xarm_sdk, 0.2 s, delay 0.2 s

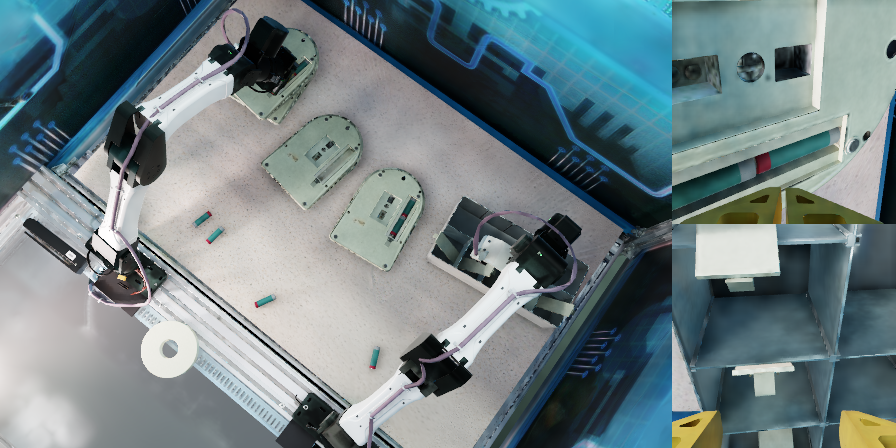R 487 -402 129, 12 -17 -98, 99 12 10, 42. L 568 273 99, 55 -6 -83, 83 -10 56, 0. Camera 138 -195 1281, 17 13 -98, 62 -79 0
right.set_servo_cartesian([487.5, -401.9, 128.9, 174.2, 10.8, 96.1])
right.set_gripper_position(386)
left.set_servo_cartesian([567.6, 272.5, 98.8, 146.3, -0.2, 83.3])
left.set_gripper_position(0)

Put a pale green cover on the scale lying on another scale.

right.set_servo_cartesian([486.3, -401.6, 129.0, 174.2, 10.8, 96.1])
right.set_gripper_position(393)
left.set_servo_cartesian([567.6, 272.5, 105.0, 145.5, -0.4, 83.4])
